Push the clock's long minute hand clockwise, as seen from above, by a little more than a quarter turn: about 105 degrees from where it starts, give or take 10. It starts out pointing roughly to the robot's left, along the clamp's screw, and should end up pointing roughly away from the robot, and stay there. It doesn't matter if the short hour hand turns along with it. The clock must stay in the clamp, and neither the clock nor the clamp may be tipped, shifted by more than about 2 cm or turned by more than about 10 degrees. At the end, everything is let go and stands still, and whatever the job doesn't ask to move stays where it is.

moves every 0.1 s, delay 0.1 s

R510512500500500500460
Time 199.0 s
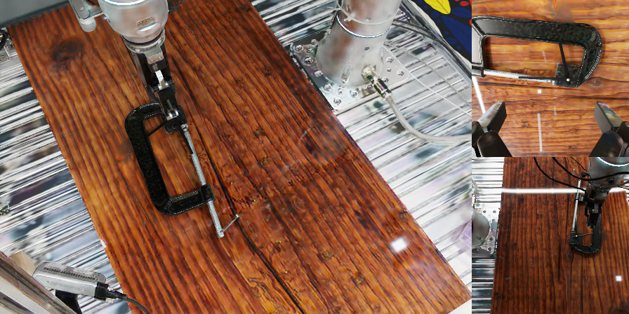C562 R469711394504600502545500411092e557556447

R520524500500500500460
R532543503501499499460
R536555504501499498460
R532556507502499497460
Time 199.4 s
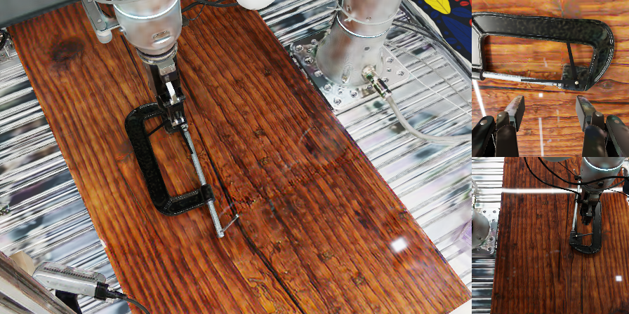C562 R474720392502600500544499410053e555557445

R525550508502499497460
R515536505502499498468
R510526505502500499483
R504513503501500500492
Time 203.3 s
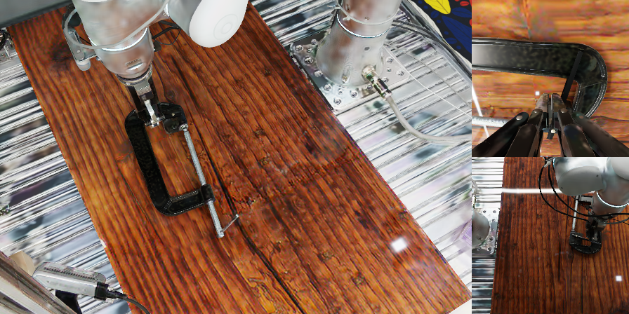C562 R460740399505600503544500410002e534566435

R525446480499499501540
R526454485499499501540
R520461489498499502540
R512478494499499501538
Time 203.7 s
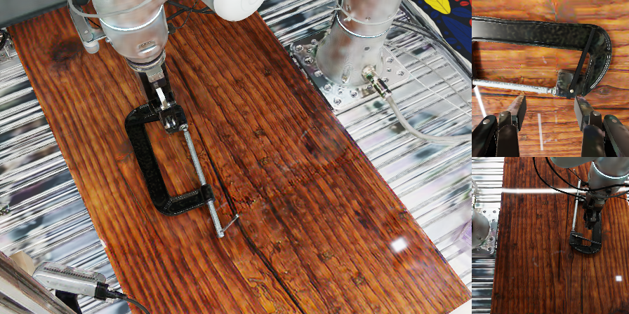C562 R469721393505600502544500410060e550558443

R505491497500499501525
R502499498500499500512
R502500499
hold
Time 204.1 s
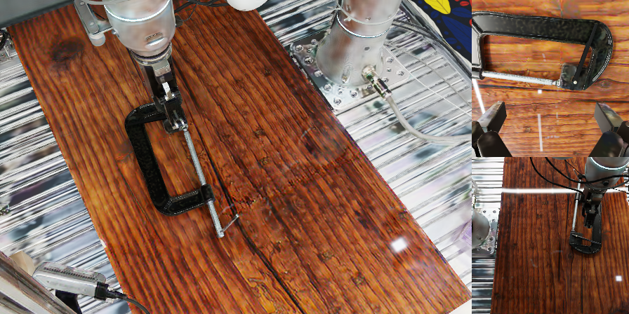C562 R471717393504600502545500411092e555557445

hold
hold
hold
hold
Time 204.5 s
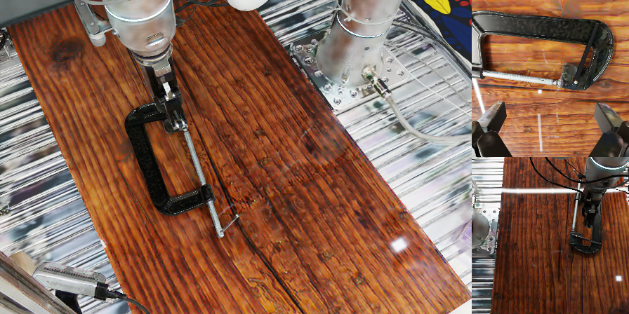C562 R471717392504600502545500411092e555557445

hold
hold
hold
hold
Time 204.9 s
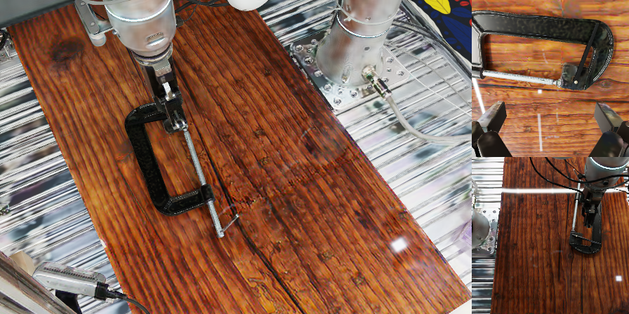C562 R472717392504600502545500411092e555557445

hold
hold
hold
hold
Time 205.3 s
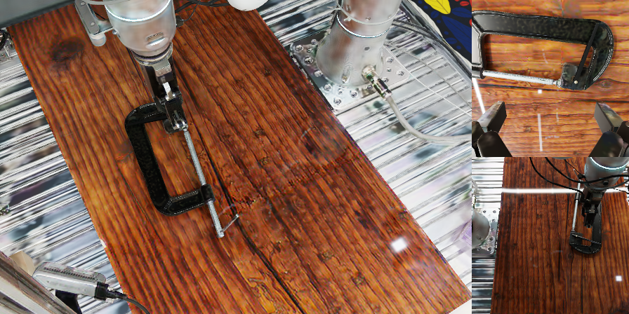C562 R472717392504600502545500411092e555557445

done
